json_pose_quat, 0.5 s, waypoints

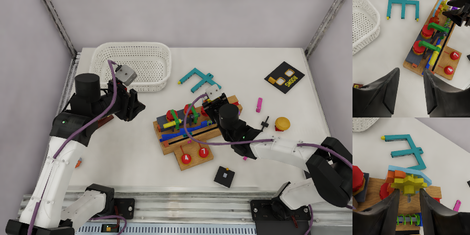R 349 -82 160, 93 26 -24, 33 -87 36, 33. L 259 175 294, 65 -63 -42, -67 -74 7, 37. Camera -182 46 958, 50 1 -86, 1 -100 -1
{"right": {"position": [0.349, -0.082, 0.160], "rotation": [0.033, 0.748, 0.251, 0.614], "gripper": 0.033}, "left": {"position": [0.259, 0.175, 0.294], "rotation": [0.220, 0.793, -0.287, 0.491], "gripper": 0.037}}

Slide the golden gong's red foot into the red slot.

{"right": {"position": [0.305, -0.101, 0.160], "rotation": [0.054, 0.762, 0.257, 0.592], "gripper": 0.034}, "left": {"gripper": 0.038}}
